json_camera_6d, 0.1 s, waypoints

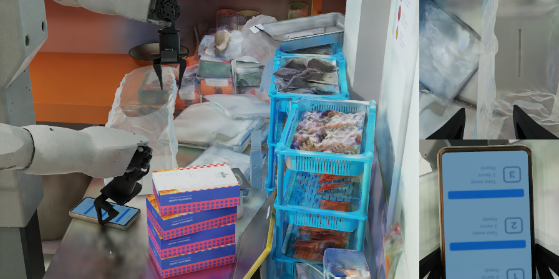R -257 188 1715, -38 74 56, 41 -41 82, 89. L -110 -154 1855, 2 98 19, -100 3 -4, 47. Camera 938, 0 -90 -44
{"right": {"position": [-0.257, 0.188, 1.715], "rotation": [-0.829, -0.540, 0.148, 0.410, -0.406, 0.817], "gripper": 0.089}, "left": {"position": [-0.110, -0.154, 1.855], "rotation": [0.043, 0.186, -0.982, -0.999, 0.029, -0.038], "gripper": 0.047}}

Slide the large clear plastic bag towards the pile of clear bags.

{"right": {"position": [-0.257, 0.188, 1.714], "rotation": [-0.827, -0.541, 0.152, 0.415, -0.405, 0.815], "gripper": 0.073}, "left": {"position": [-0.110, -0.153, 1.855], "rotation": [0.043, 0.184, -0.982, -0.999, 0.019, -0.040], "gripper": 0.029}}
